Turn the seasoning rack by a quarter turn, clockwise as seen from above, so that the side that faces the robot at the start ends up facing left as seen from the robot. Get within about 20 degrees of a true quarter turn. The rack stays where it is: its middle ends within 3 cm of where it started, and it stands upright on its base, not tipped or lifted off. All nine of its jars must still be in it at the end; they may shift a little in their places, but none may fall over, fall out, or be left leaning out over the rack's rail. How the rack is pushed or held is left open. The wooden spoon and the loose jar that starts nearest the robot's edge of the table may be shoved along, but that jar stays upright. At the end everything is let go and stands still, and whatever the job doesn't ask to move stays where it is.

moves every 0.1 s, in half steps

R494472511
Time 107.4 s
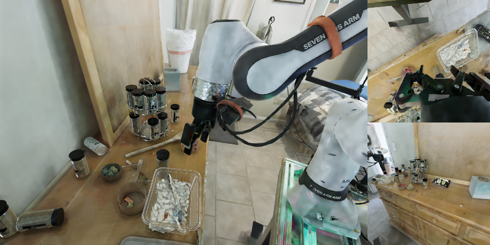C533 R514597357490599496441491420087e630486345

R486446521501498498500
R470406547
R458376568502496494500
R444368595505494493500
R433372608505494491500
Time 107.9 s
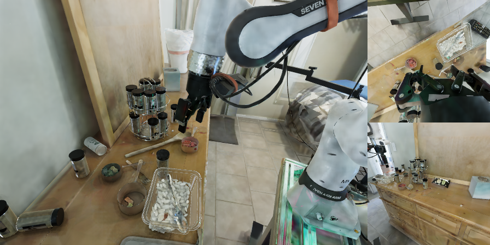C533 R508580366489599498441492420087e629486346

R422394621503494491500
R411414627502494488500
R402436635500492487500
R398448640501492485500
R393460644501492485500
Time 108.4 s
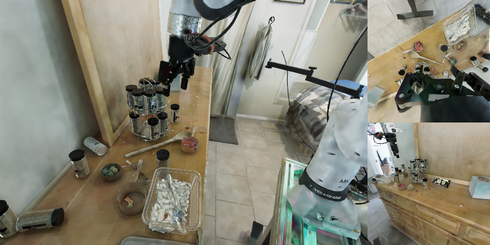C533 R494564388492600500442495419087e615486355

R392466646500492487500
R393472644502492488500
R396476641502492490500
R402482628502492490500
R410486620502494490500
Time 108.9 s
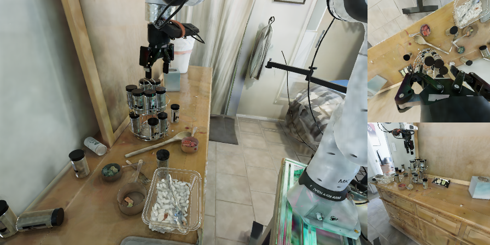C533 R478561412496600501443498418087e593493368

R427488597501494492500
R440490578501494492500
R460490551502494494500
R476488532501496496500
R489488519
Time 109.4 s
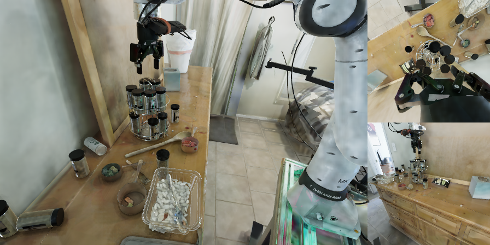C533 R469561422498600500444499417087e581501376

R497488514
R500488511
R500490511
R498494510
R497498508
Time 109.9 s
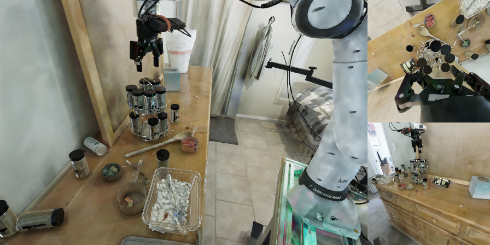C533 R469559423499600501445500416087e580502377

R499502504
hold
hold
hold
hold
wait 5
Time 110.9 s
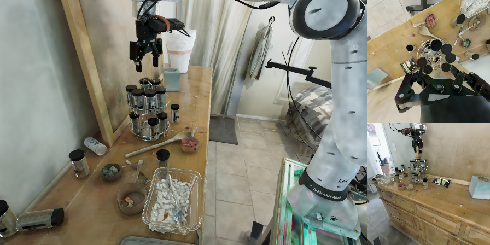C533 R469560424499600501445500416087e579503377

R500514494500498500487
R499526491500498500487
R497532490500496500490
R496538492502498501486
R493536495501498503487
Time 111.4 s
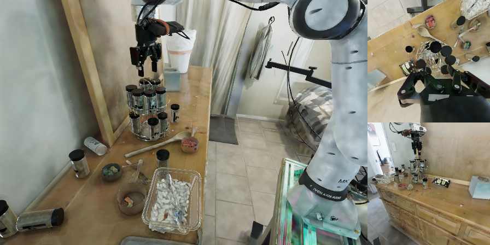C533 R469563422501600500447501415066e579503377

R492534499503498503490
R492530499
R491524501
R493522502502498505492
R493524502502500505492
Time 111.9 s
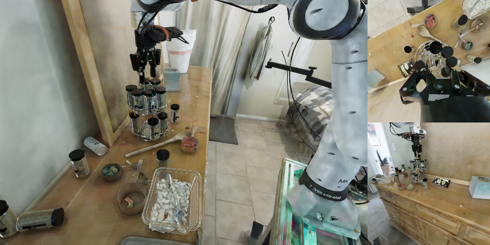C533 R469567422502600501447501415055e579503377

R495522502502500505493
R495518502
R495512502
R495508502
R494506504
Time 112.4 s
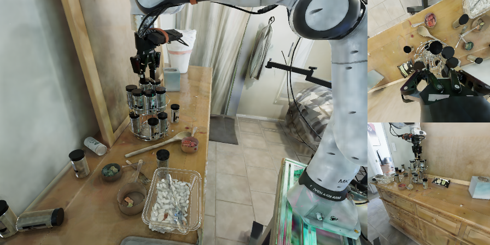C533 R469569422501600501447501415052e579502377

R494506504
R499504502
hold
R504500499
R504498501
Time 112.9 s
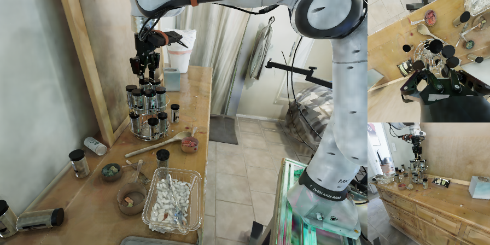C533 R468569422500600502448501415052e579502376

hold
hold
hold
hold
hold
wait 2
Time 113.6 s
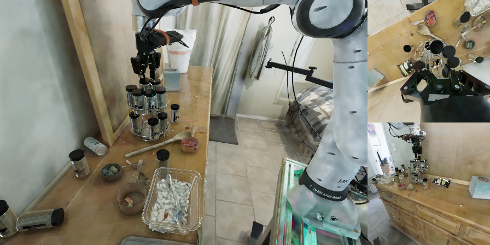C533 R469569422500600502447501415052e580501376

R496500499498500499460
R496500499498502499460
R498500499498502499460
R498500499498504499461
R498502499498514499470
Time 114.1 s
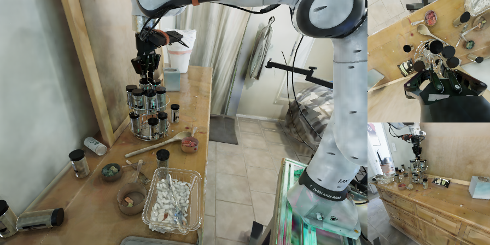C533 R468569422500600502447501415030e580501376

R497502501498522499470
R496502501498536499470
R496502501498548499490
R496502501498554499490
R496502501500558500490
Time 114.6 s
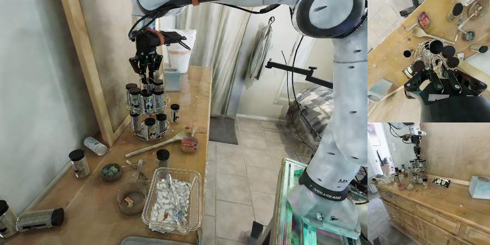C533 R468569422500600502428501431030e580501376

R496502501500558500490
R496504501498560499490
R496502501498560499490
R496502501497560501490
R496502501497560501490
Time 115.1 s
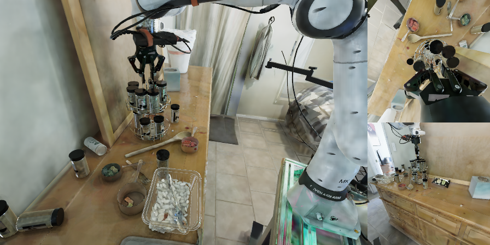C533 R467569423500600502408501461030e579502376

R494502498497560501490
R494502498498560499490
R493502495497560501490
R493502495497560501490
R493502495496560501490
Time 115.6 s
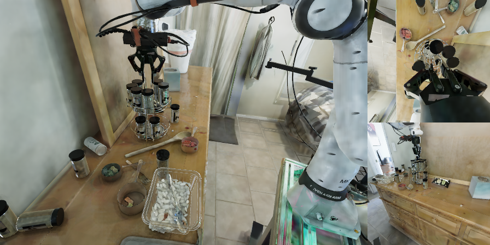C533 R467569425501600503400501497030e579502375

R493502495496560501490
R493502495496560501490
R493502495496560501490
R494502494496560501490
R496502494496554499490
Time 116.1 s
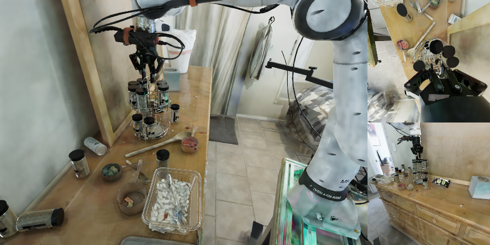C533 R467569426501600503406500533030e579502374

R496502494496548499490
R496504494496536499490
R496502494496528499490
R496502492494518498490
R496502492494512498490
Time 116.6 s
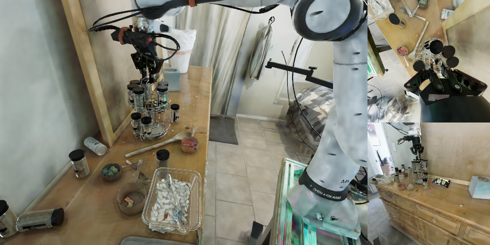C533 R467569426501600503414499550030e578502374

R496502492494508498490
R496502492494504498490
R496502492494504498490
R496502492
R497502490
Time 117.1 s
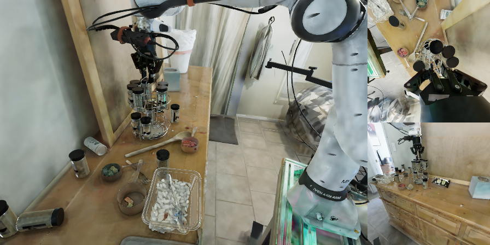C533 R466569426501600501415500553030e577502374

R499502491
R500504494
R501504496
R503504499
R502504501
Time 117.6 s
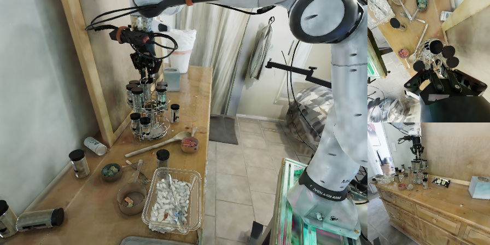C533 R466569425502600500415501553030e576503374

R502504501
R502504501
R502504501
R502504501
R502504501
R502504501
R502504501
R502502501500500500540
R502502501500500500540
R502494501500500500540
R499480502501500503540
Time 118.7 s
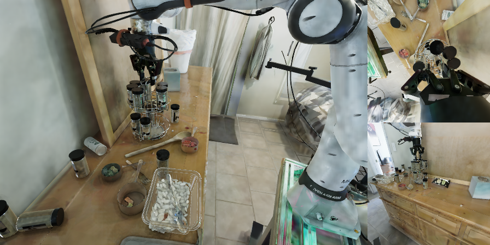C533 R466571425503600500415503553052e576503374

R504442501503500503539
R507408498503500503530
R524382492503500503521
R540368485502500505512
R536396488
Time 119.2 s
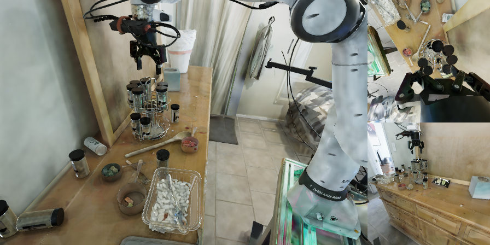C533 R469560423503600499415503553087e577502374

R527426491
R516458497
R509478499
R506484500
R506484500
R506482502
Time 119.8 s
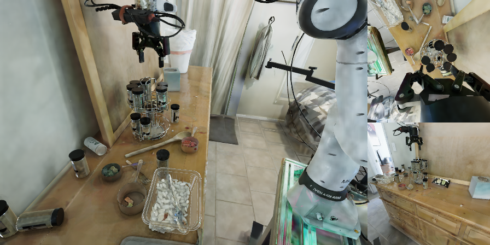C533 R471554423502600500415502553087e580500373

R504484501
R504488501
R504494501
hold
R502504501
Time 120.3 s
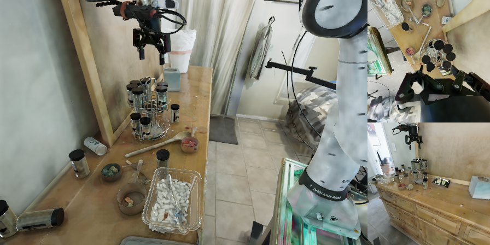C533 R472552422501600500415501553087e581499372

R501504503
R499502504
hold
R499500504
R499498504
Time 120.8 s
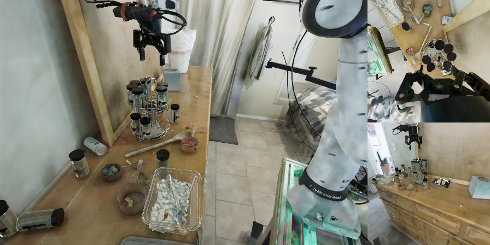C533 R472553422502600500415502553087e581499372

R499498504
R497500503
hold
hold
hold
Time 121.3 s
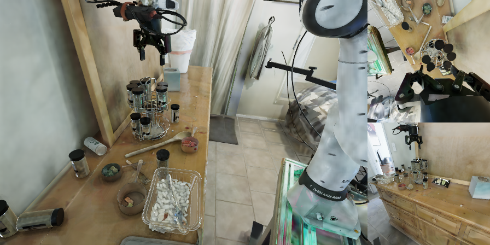C533 R472553423502600500415501553087e581499372

hold
hold
hold
hold
hold
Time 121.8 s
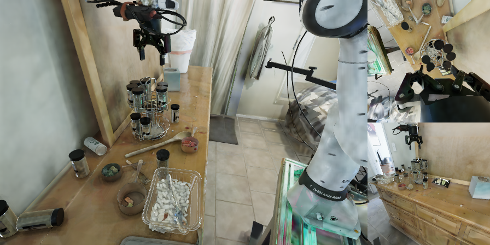C533 R472552423501600500415501553087e581499372

done
